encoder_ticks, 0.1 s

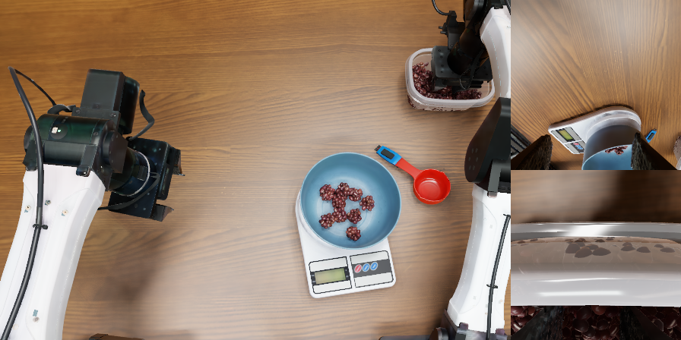R joints -10 150 136 -78 -1 -4, 493 -336 33, -1 1 -100, -8 -100 -1, 31. L joints -8 81 75 -77 17 -84, 250 167 209, 8 -29 -95, 96 -25 15, 48. Camera 33 42 912, 33 0 -95, -4 -100 -1
1939,3758,3597,1157,2041,1997,31,1956,2969,2905,1173,2236,1090,48

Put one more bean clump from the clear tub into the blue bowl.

1941,3762,3605,1149,2041,1998,19,1956,2969,2905,1173,2236,1090,48
